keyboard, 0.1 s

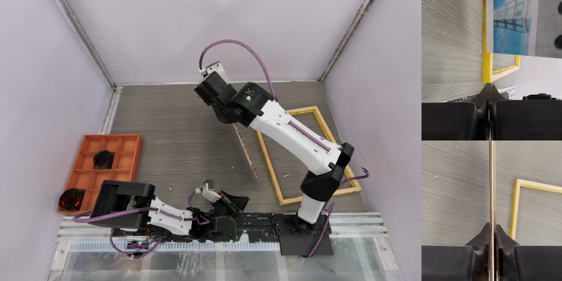R 41 545 437, -2 62 79, 92 -30 26, 5. L 103 770 196, 56 32 76, 39 -91 10, 0. Camera 859, -2 87 50, 100 2 0

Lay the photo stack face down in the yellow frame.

R> x5
